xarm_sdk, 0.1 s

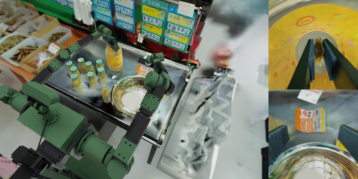R 710 -166 225, 54 24 -80, 16 -97 -18, 77. L 788 182 172, 32 -12 -94, -33 -94 1, 13. Camera -98 -491 1109, 52 28 -81, 48 -88 0
right.set_servo_cartesian([710.1, -166.0, 224.6, -167.7, -34.6, 2.4])
right.set_gripper_position(758)
left.set_servo_cartesian([788.0, 181.5, 171.9, 179.7, -19.8, -19.3])
left.set_gripper_position(132)

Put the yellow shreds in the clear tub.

right.set_servo_cartesian([715.6, -227.5, 201.6, -168.6, -28.1, -4.6])
right.set_gripper_position(776)
left.set_servo_cartesian([787.6, 179.8, 171.5, 179.8, -19.7, -19.3])
left.set_gripper_position(230)
